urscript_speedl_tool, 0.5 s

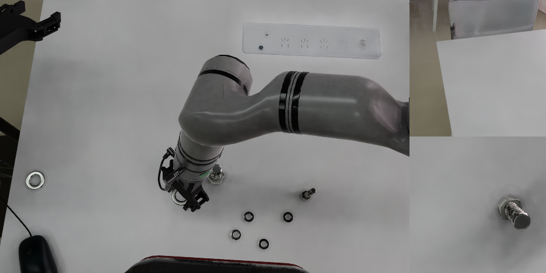R -42 717 107, -17 97 -17, 68 0 -73, 36. L -293 638 411, 26 58 77, 95 0 -32, 62. Camera 801, 0 96 28, 100 0 0

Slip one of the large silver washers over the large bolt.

speedl(in_tool([0.066, 0.014, -0.033, 0.00, 0.00, 0.01]), a=5) # right
rq_move(126) # right
speedl(in_tool([0.000, 0.000, 0.000, 0.00, 0.00, 0.00]), a=5) # left
rq_move(0) # left
